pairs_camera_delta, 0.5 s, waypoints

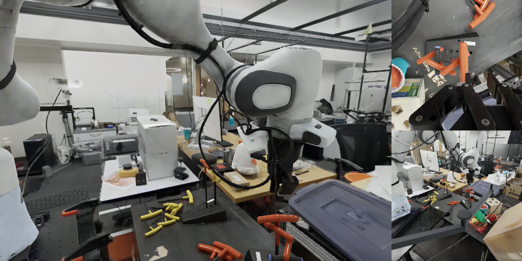R 211 162 494, 3 92 38, 5 -38 92, 30. Camera 570, -2 -98 -20

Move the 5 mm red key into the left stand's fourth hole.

position x=+4 y=+64 z=+5 rotation rx=+0.6 ry=-1.8 rz=-0.6 grip=-1
